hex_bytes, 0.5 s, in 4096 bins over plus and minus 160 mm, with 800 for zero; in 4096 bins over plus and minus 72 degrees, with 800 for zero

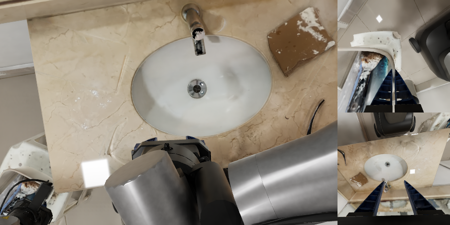R -4 547 -65, 2 99 15, -100 3 -5, 55. L -459 1012 -348, -7 100 4, 89 9 -45, 4. Camera 831, -2 100 -3, 100 2 0

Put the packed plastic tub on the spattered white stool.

800800800800800800722806858A407FC7F77D8FFF
